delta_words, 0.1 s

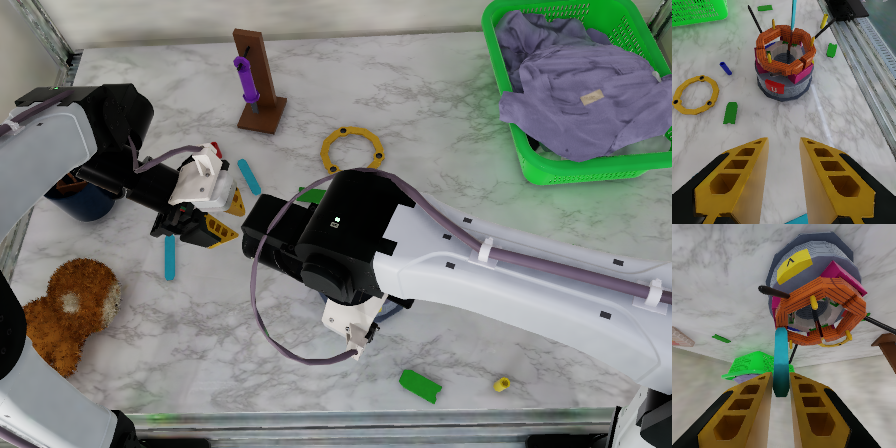R 46 535 231, 28 85 44, -86 2 50, 15. L -162 571 294, 73 67 -14, -18 -1 -98, 28. Camera 696, -4 89 45, 100 5 0

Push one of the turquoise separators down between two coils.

R left 3 down 9 tipnear 1 ccw 1 tipright 1 close 15 L tipaway 0 open 1
